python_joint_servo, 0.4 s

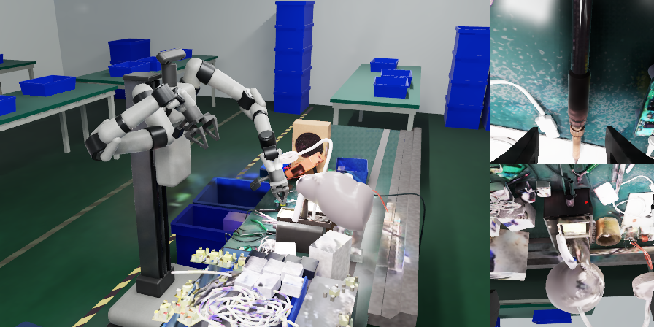R joints 52 81 116 -136 25 -67 -92, 279 -250 336, 58 3 -82, 0 100 4, 90. L joints -60 12 -77 -79 -43 -2 -69, 483 -36 55, 23 8 -97, -38 92 -1, 39. Camera 929 -1646 814, -33 88 -34, 94 35 0
right.servo_j([0.903, 1.422, 2.031, -2.366, 0.437, -1.163, -1.600])
right.gripper.move(0.090)
left.servo_j([-1.044, 0.218, -1.341, -1.377, -0.747, -0.032, -1.210])
left.gripper.move(0.039)

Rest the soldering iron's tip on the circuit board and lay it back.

right.gripper.move(0.089)
left.servo_j([-0.977, 0.163, -1.349, -1.263, -0.804, -0.055, -1.166])
left.gripper.move(0.040)
